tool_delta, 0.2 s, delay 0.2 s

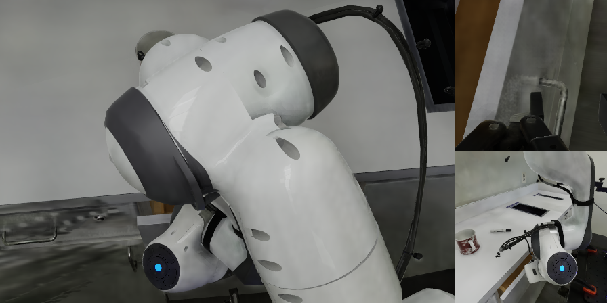R 72 1125 409, 49 77 40, 30 29 -91, 44. Camera 1058, 0 88 47, 100 0 0

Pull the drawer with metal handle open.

R551453471503503501508
